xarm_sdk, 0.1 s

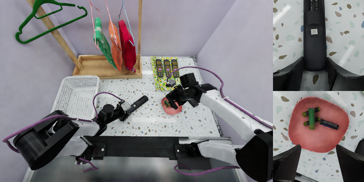R 278 -231 89, 28 18 -94, 63 -77 4, 69. L 237 86 19, 54 -71 -45, -79 -61 1, 47. Camera 29 26 703, 47 0 -88, 1 -100 0
right.set_servo_cartesian([278.5, -230.9, 88.7, 177.7, -19.5, 40.2])
right.set_gripper_position(686)
left.set_servo_cartesian([237.4, 85.6, 18.8, 179.2, -63.2, -51.8])
left.set_gripper_position(462)

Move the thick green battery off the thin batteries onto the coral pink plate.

right.set_servo_cartesian([289.6, -218.3, 86.6, 177.5, -19.7, 39.8])
right.set_gripper_position(291)
left.set_servo_cartesian([237.4, 85.6, 18.8, 179.3, -63.1, -51.9])
left.set_gripper_position(4)
